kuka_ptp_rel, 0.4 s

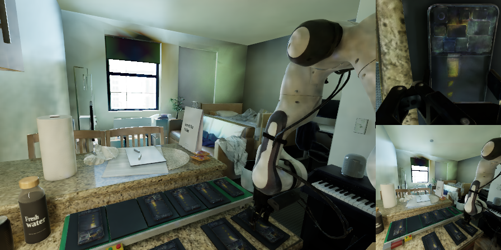R joints -19 33 1 -147 -11 181 -9, 396 -116 13, -1 0 -100, -5 100 0, 76. Camera -20 470 547, 85 -48 -20, -48 -87 4

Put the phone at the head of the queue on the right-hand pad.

PTP_REL {A1 0.19, A2 -0.37, A3 -0.05, A4 -0.22, A5 0.00, A6 -0.14, A7 0.11}
GRIP(88.6)
